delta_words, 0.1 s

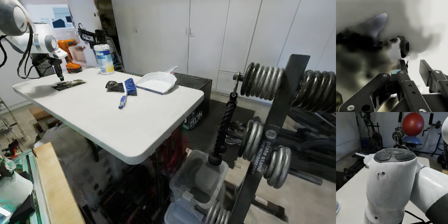R -754 342 1007, -18 96 19, -47 -26 85, 26. Camera 380, -1 54 84, 100 3 0

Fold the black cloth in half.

R right 3 up 13 near 6 tipaway 0 open 18
